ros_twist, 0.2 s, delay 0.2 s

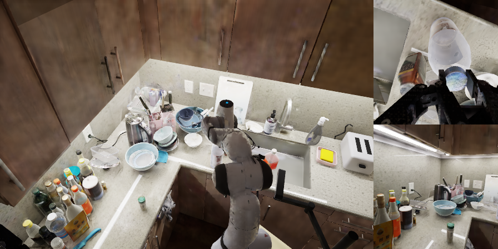R 468 -456 251, 13 -12 -98, 70 71 0, 32. Camera -111 442 1356, 51 -53 -68, -72 -69 0

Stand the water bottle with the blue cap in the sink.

twist: {linear: {x: -0.017, y: -0.017, z: 0.100}, angular: {x: 0.00, y: 0.00, z: -0.02}}
gripper: {position: 0.000}
